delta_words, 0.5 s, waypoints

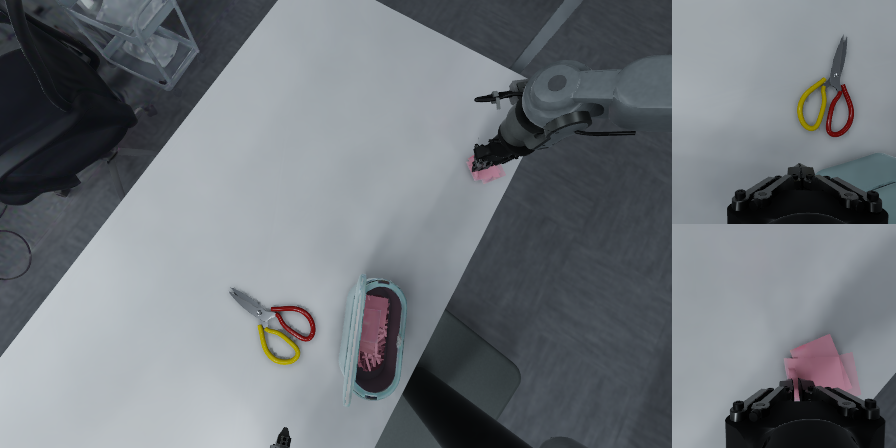R 349 746 298, 0 100 1, 99 0 15, 9. L -66 584 -205, 3 96 27, 34 -27 90, 0. Camera 762, 2 98 21, 100 -2 0

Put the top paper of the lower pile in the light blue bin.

R left 13 up 75 near 33 tipaway 0 close 9 L right 0
